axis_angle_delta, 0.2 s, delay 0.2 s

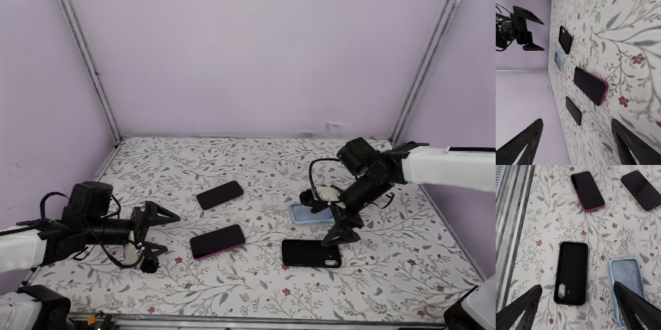R 230 -162 107, -5 56 -82, 100 7 -1, 94. L 200 208 104, 32 -80 -50, -32 40 -86, 94. Camera -178 3 643, 76 2 -64, 2 -100 -1

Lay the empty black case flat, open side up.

right position: 0.0 -0.1 -0.1; rotation: -0.56 0.77 -0.29 0.4; gripper: 9.5
left position: 0.3 -0.7 3.2; rotation: -0.97 0.06 -0.22 2.9; gripper: 9.5
